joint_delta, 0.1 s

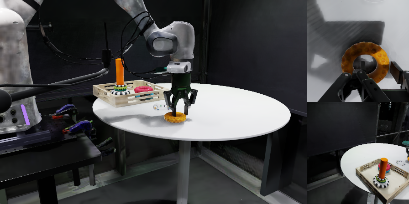R joints -1 36 -18 -115 15 146 69, 563 -204 26, -1 0 -100, 99 -13 -1, 49. Camera -48 -1037 359, 49 83 -27, 86 -50 0

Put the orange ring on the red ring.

R494521504523505498489499
